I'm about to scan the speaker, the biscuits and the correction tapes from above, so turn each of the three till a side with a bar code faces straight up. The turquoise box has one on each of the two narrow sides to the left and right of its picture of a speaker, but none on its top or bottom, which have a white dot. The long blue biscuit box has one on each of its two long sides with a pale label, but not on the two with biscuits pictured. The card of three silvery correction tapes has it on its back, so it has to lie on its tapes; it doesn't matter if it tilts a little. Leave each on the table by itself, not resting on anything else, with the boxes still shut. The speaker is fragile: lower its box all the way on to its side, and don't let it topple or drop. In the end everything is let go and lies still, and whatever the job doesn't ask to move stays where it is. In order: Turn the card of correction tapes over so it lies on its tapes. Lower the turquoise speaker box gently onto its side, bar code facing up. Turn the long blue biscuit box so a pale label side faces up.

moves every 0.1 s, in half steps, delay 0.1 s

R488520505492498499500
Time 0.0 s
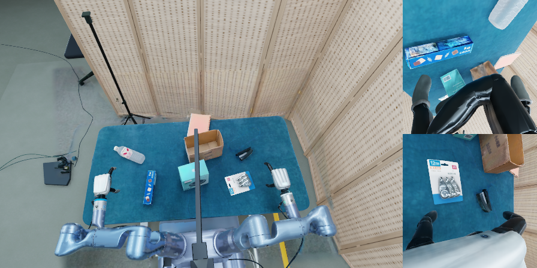C558 R583791368458576550491442581105e610730293 L378791362552571547485453587103e373725282

R477542508482496499500
R461570513470492498500
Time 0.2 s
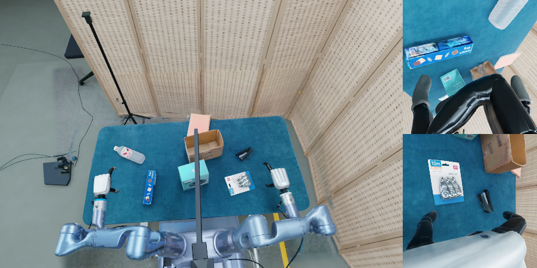C558 R581793369458577547491445583105e610730294 L378791362552571547485453587103e373725282

R455586517464490495500
R448594520462488495500
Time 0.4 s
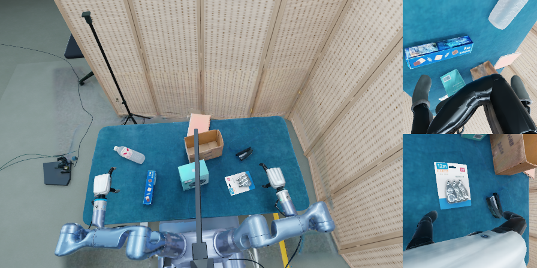C558 R577801370457582537488454588105e609729297 L378791362552571547485453587103e373725282

R446594520460488495500
R447594518460488495500
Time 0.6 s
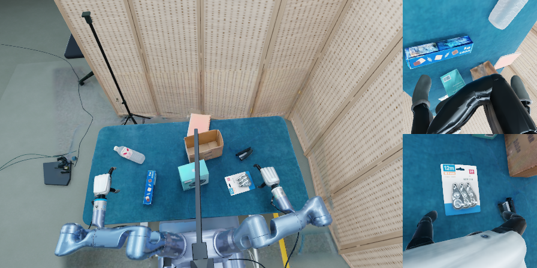C558 R572810372458587524483467593105e608729303 L378791362552571547485453587103e373725282

R447594518460488497500
R455582515466490498500
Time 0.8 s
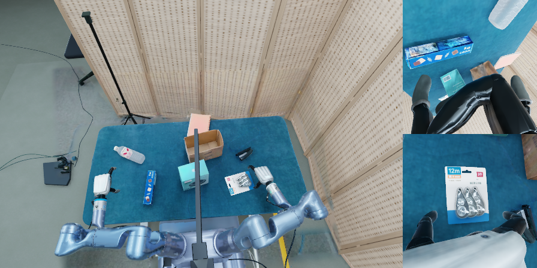C558 R567820374458590509479480596105e606730309 L378791362552571547485453587103e373725282

R463568513472492496500
R475550510480494497500
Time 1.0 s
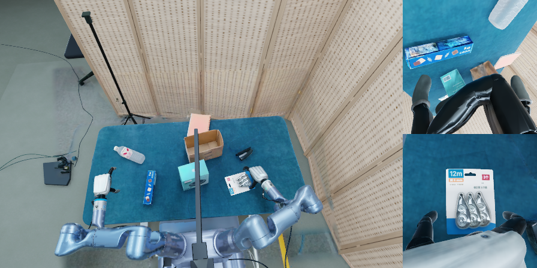C558 R563827376459591498476491597105e603731315 L378791362552571547485453587103e373725282

R479536507486496497500
R492518503492498499500
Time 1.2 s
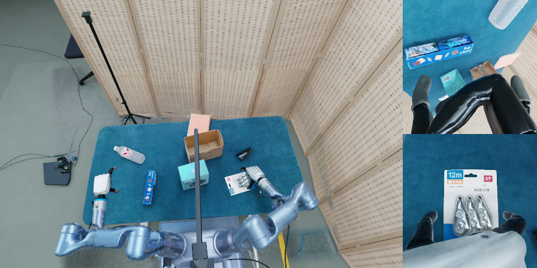C558 R560832377460591491474498597105e601732318 L378791362552571547485453587103e373725282

R496506500
hold
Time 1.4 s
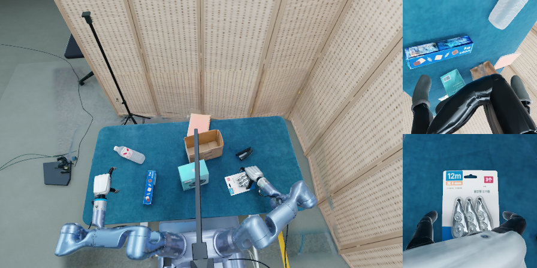C558 R559833377459591489474500596105e600733319 L378791362552571547485453587103e373725282

hold
hold
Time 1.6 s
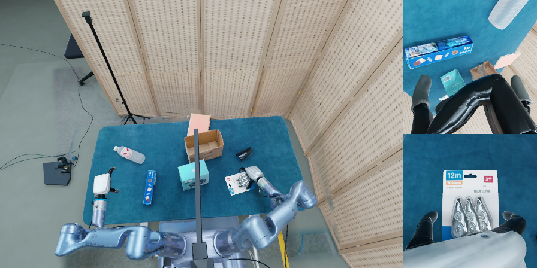C558 R560833377459591489473500596105e600733319 L378791362552571547485453587103e373725282

R500508500
R500514500
R500514498
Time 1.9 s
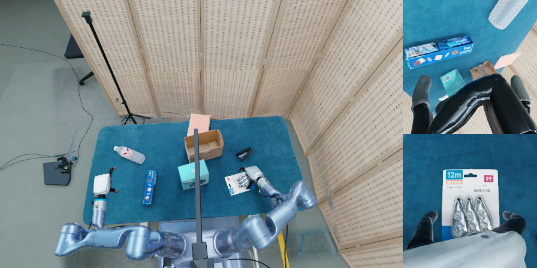C558 R560834377460591489473500596105e600733319 L378791362552571547485453587103e373725282

R500514498
R502514500
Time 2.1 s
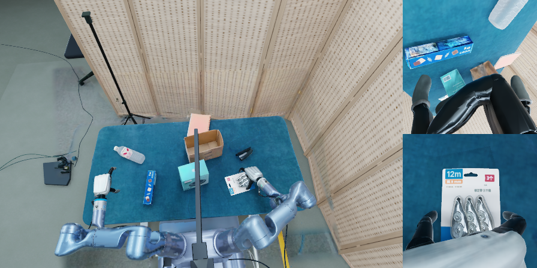C558 R560835377460591489473500596105e600735319 L378791362552571547485453587103e373725282

R500514500500502498500
R500514500
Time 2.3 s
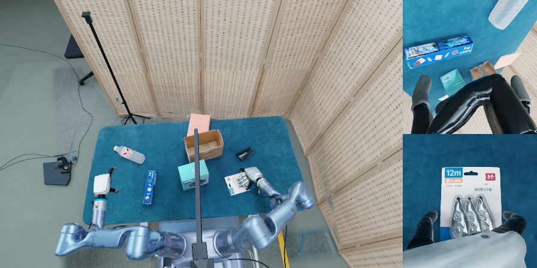C558 R560837377460591489473500596105e600736319 L378791362552571547485453587103e373725282

R498512500
R500512500
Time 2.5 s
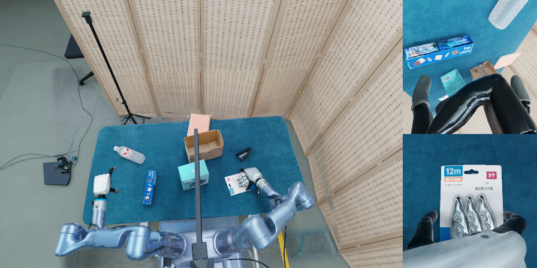C558 R560838377461591489474501596105e599737319 L378791362552571547485453587103e373725282

R500510500
R500510500
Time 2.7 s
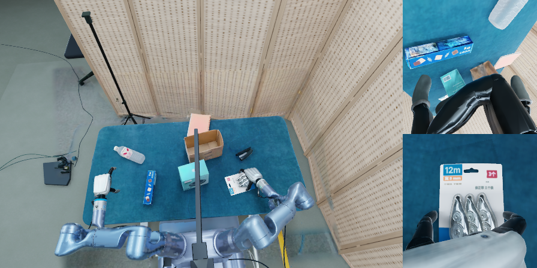C558 R560839377461591489474501596105e599738319 L378791362552571547485453587103e373725282

R500510502
R500512500
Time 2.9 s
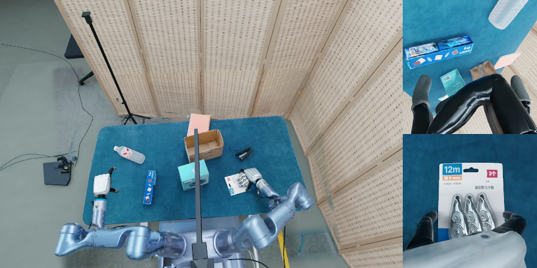C558 R560840377461591489474501596105e599739319 L378791362552571547485453587103e373725282

R500512500
R500512500
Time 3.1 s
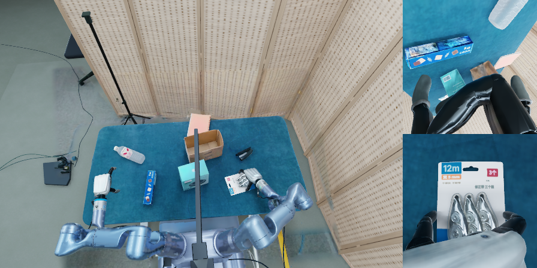C558 R560842377461591489474500596105e599740319 L378791362552571547485453587103e373725282

R500512500
R500516496
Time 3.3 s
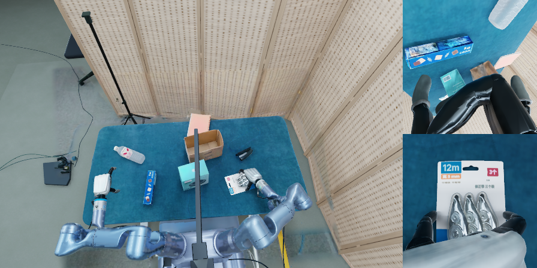C558 R560842378460591490474499596105e598741319 L378791362552571547485453587103e373725282

R500500500500500500500
R500500500
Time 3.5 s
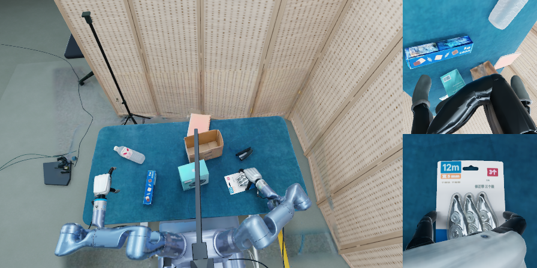C558 R559842379460591491474498596105e598742319 L378791362552571547485453587103e373725282

hold
hold
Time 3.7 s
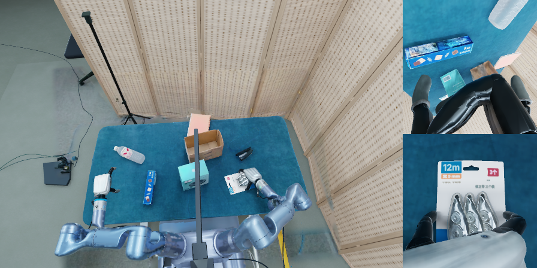C558 R559842378460591490473499596105e598742319 L378791362552571547485453587103e373725282

R500502500500500500460
R500502500500500500460
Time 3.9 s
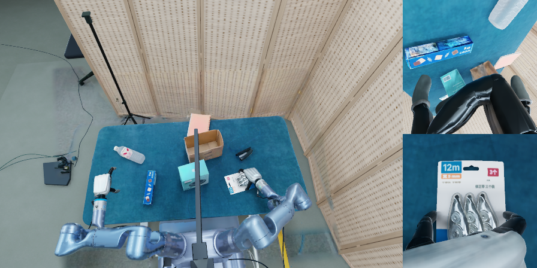C558 R559842378460591490473499596094e598742320 L378791362552571547485453587103e373725282

R500502500500500500460
R500502498500500500460
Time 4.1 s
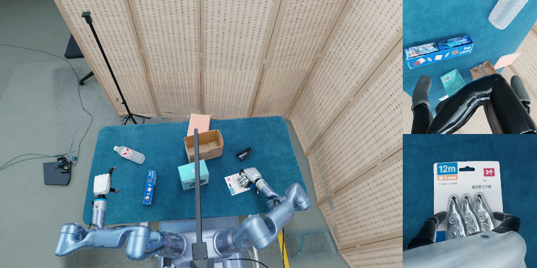C558 R559842379460591491473498596076e598742320 L378791362552571547485453587103e373725282

R500502498500500500460
R500502498500500500460
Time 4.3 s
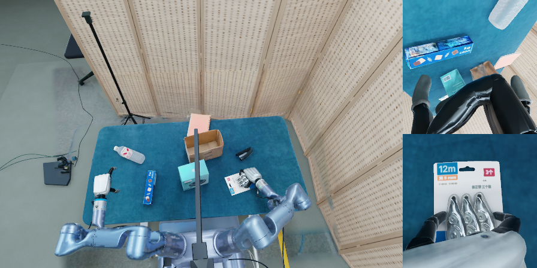C558 R559842379460591491473498596076e598742320 L378791362552571547485453587103e373725282

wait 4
R502478498502498494490
R504454500505496488490
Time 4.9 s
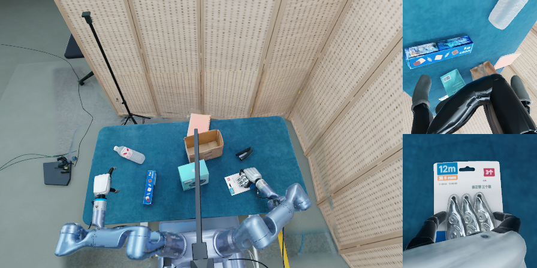C558 R560842378461592491473498596076e599741319 L378791362552571547485453587103e373725282

R507428509516492471490
R509416515525486456490
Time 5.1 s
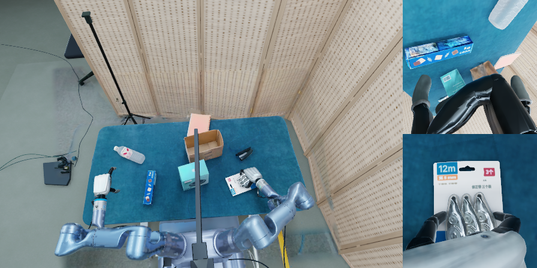C558 R561837378470595492470498595076e599736319 L378791362552571547485453587103e373725282

R503416512525486456490
R507420515525486454490
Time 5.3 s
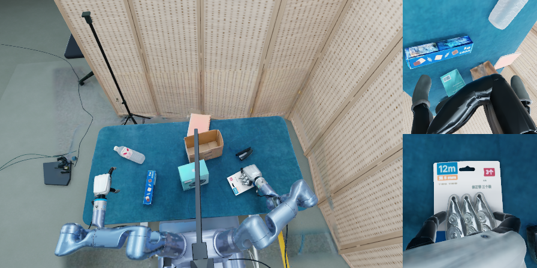C558 R562829379487599499464496593076e600729320 L378791362552571547485453587103e373725282

R509432511525486452490
R509438511527486452490
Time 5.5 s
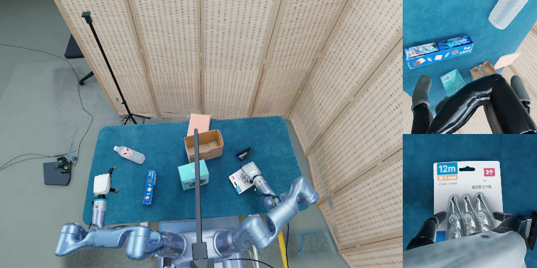C558 R563822380506600508457495590076e599724321 L378791362552571547485453587103e373725282

R509446509528486450490
R509450509526488450490
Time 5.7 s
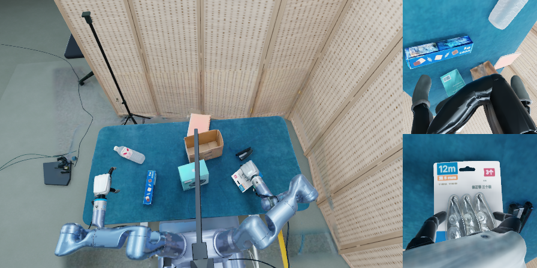C558 R565815381529593521449496586076e597723323 L378791362552571547485453587103e373725282

R507462509525488452490
R507468509525486452490
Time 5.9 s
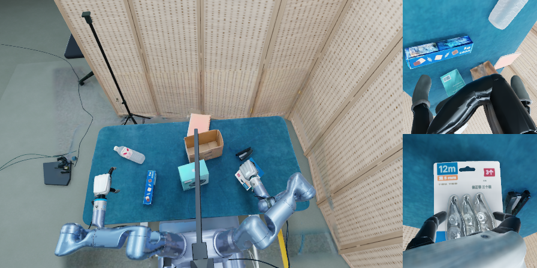C558 R565812382540587529445498584076e596724325 L378791362552571547485453587103e373725282

R510476507526486450490
R508478507526484450490
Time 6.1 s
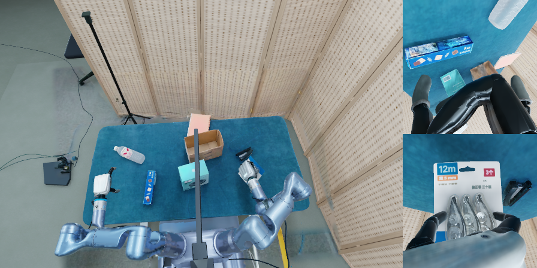C558 R566809382554575539440502580076e594728327 L378791362552571547485453587103e373725282

R508488507526484450490
R511492509526486450490
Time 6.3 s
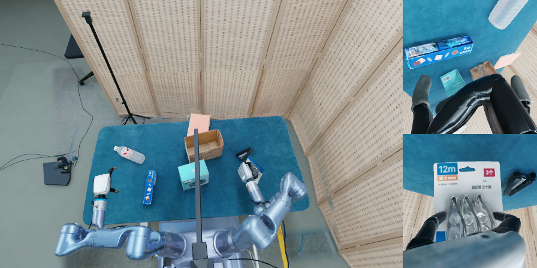C558 R567807383564559548436507577076e592733329 L378791362552571547485453587103e373725282

R512500507526486450490
R512504507528484450490
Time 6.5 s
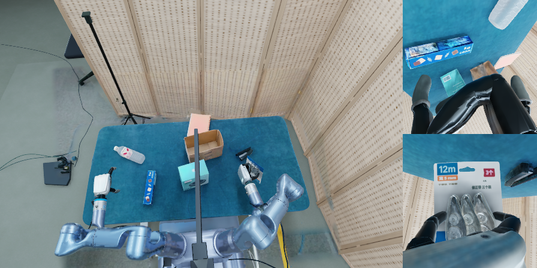C558 R568807384571542557434513574076e590740330 L378791362552571547485453587103e373725282

R512514507526484450490
R514520507526484448490
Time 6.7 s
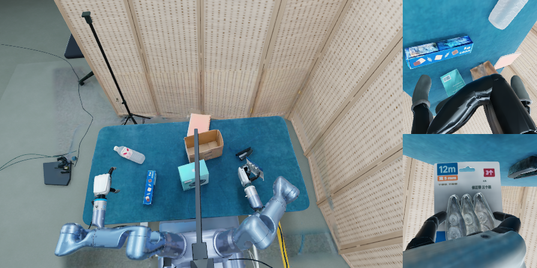C558 R569808384573523564432519571076e588746330 L378791362552571547485453587103e373725282

R514526507526484448490
R514532505526484448490
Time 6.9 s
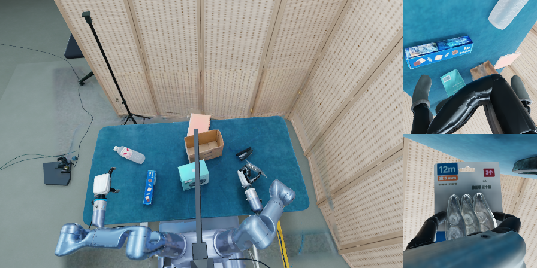C558 R570811385572503569432526569076e585753328 L378791362552571547485453587103e373725282

R510532505523486454490
R508532503521488459490
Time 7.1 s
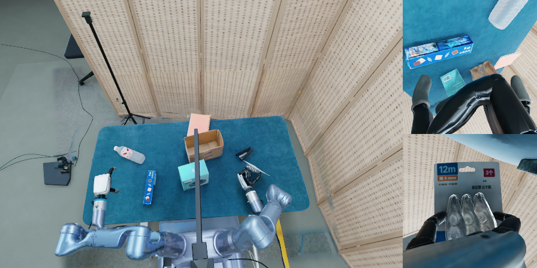C558 R571814385567484573434532568076e583760326 L378791362552571547485453587103e373725282

R506528502516490471490
R506526502512494479490
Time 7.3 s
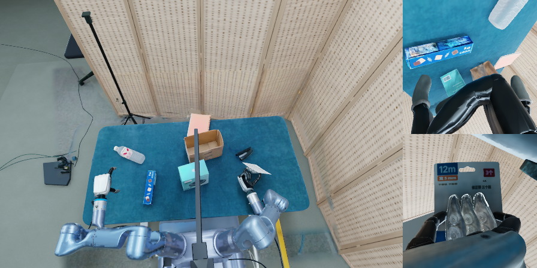C558 R572818386561471574436537567076e581766322 L378791362552571547485453587103e373725282

R502520502507496488490
R500516500
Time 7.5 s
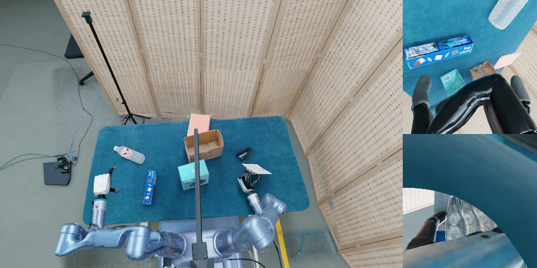C558 R572821386558465574437539567076e580770319 L378791362552571547485453587103e373725282

R500506500
hold
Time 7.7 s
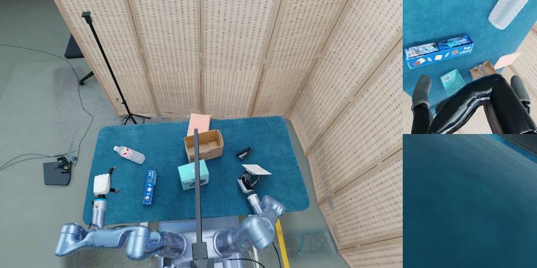C558 R572822386557464574437539567076e579772318 L378791362552571547485453587103e373725282

hold
hold
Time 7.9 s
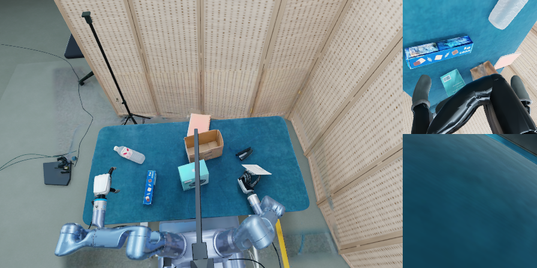C558 R572823386557464574437539567076e579772318 L378791362552571547485453587103e373725282

hold
hold
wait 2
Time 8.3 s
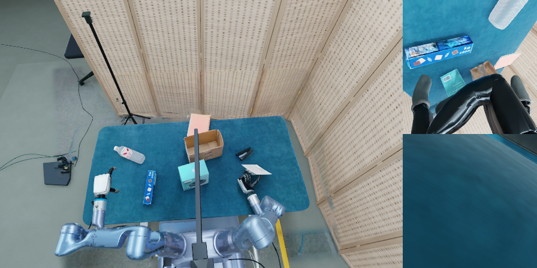C558 R572822386557464574437539567076e579772318 L378791362552571547485453587103e373725282

hold
hold
R500500500500500500533
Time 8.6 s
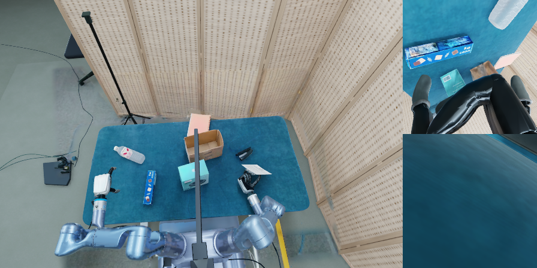C558 R572822386557464574437539567076e579772318 L378791362552571547485453587103e373725282

R500500500500500500533
R500500500500500500524
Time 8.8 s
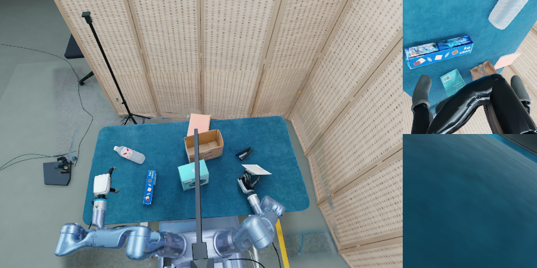C558 R572822386557464574437539567085e579772318 L378791362552571547485453587103e373725282

R500500500500500500506
hold
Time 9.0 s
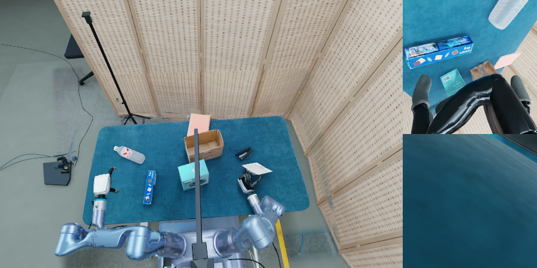C558 R572822386557464574437538567098e579772318 L378791362552571547485453587103e373725282

hold
hold
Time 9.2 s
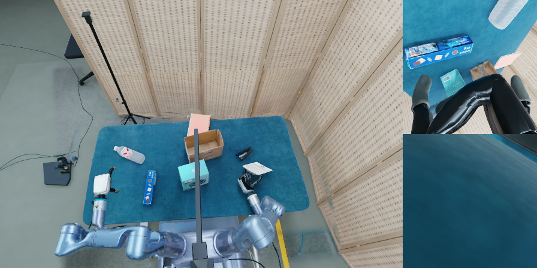C558 R572822386557464574437538567098e579772318 L378791362552571547485453587103e373725282

R500516498497500508500
R498530498495500514500
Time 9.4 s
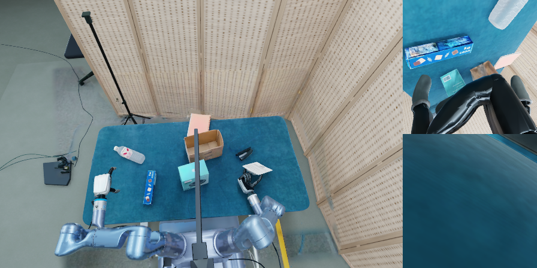C558 R572822386557465574436538567098e579773317 L378791362552571547485453587103e373725282

R493532491490500521500
R489522489490500529500
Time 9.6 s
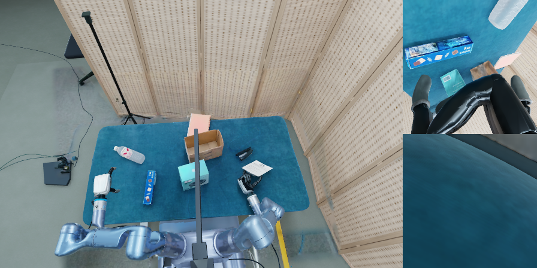C558 R572826385559470575434535566098e578774316 L378791362552571547485453587103e373725282

R489516487490500531500
R489514485490500531500
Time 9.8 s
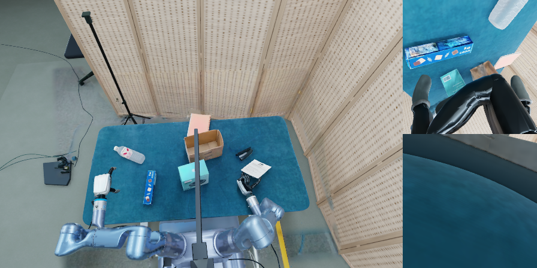C558 R570828384562483576429529564098e578774316 L378791362552571547485453587103e373725282

R489514483490500531500
R487514481490500531500
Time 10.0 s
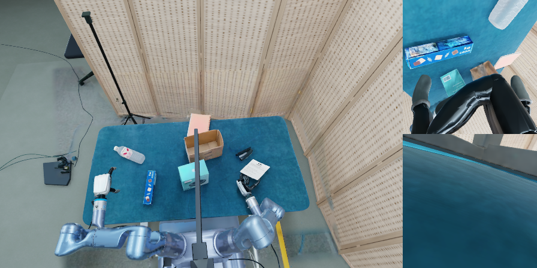C558 R570830383563490577427525563098e579774315 L378791362552571547485453587103e373725282

R487514481488500531500
R485516481488500531500
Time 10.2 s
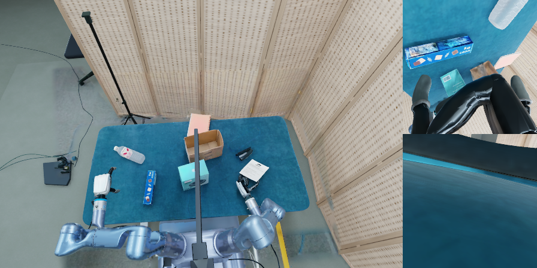C558 R568831381564501577424519562098e579774315 L378791362552571547485453587103e373725282

R485516479490500531500
R484516477490500533500
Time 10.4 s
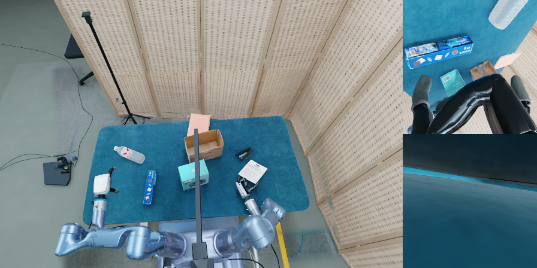C558 R567833379563512577422513562098e580774315 L378791362552571547485453587103e373725282

R480518475490500533500
R478518474490500531500
